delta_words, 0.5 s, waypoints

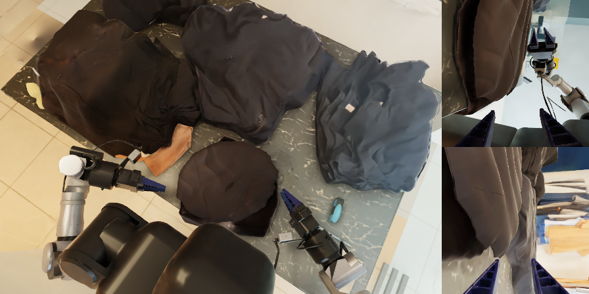R 213 896 127, -55 19 81, -5 -98 19, 34. L -197 881 142, 96 24 -14, 25 -97 7, 48. Camera 981, 0 95 31, 100 0 0

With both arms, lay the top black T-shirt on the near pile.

R right 28 up 34 near 42 tipnear 1 open 26 L left 19 up 18 away 4 tipaway 0 open 12
